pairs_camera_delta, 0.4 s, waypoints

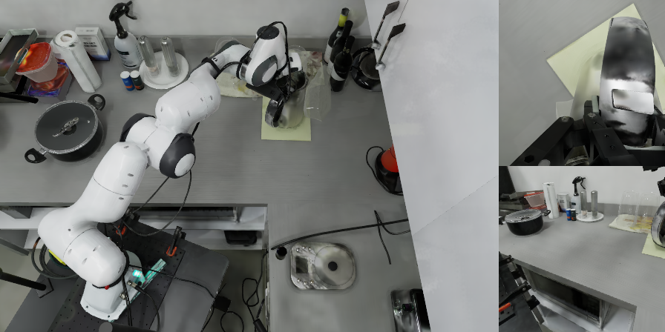R 120 -258 1404, 19 42 89, -79 -47 39, 39. Camera 1360, 0 -45 -89

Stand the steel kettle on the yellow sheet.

position x=-1 y=+5 z=+12 rotation rx=+0.2 ry=+0.0 rz=+0.0 grip=-38
